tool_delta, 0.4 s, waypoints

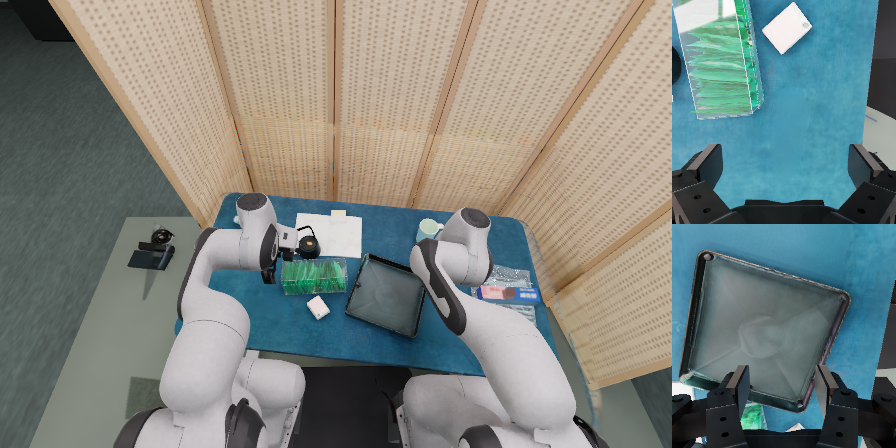R 294 938 461, -11 99 3, -7 2 -100, 46. L -175 928 478, 3 100 -2, -7 -1 -100, 85. Camera 1233, 1 82 57, 100 -2 0

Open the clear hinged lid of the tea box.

R403455596494454494454 L440506498500499501500
